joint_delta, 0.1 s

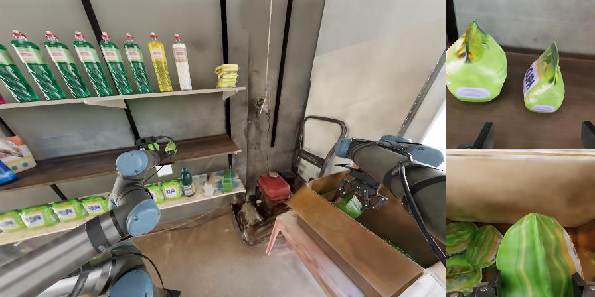R joints -110 -91 -99 -97 102 217, 361 -517 248, -19 32 -93, 86 51 0, 64. L joints 56 -130 133 -147 -42 -35, 452 399 452, 88 29 -38, 36 -93 12, 87. Camera -101 -26 761, 89 14 -43, 12 -99 -7

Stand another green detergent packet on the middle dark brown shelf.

R553485641391522579461 L500500500500500500501
